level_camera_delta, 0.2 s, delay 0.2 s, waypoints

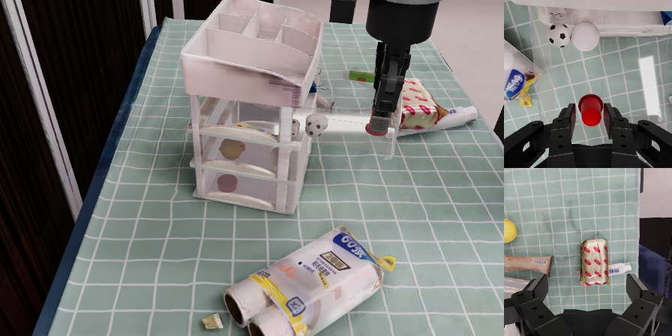R 298 174 856, -4 100 1, 100 4 -7, 85. L 174 331 528, 1 100 0, 24 0 97, 32. Camera 497, 1 63 78, 100 -1 0

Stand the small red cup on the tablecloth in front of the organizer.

L500501501500500501468
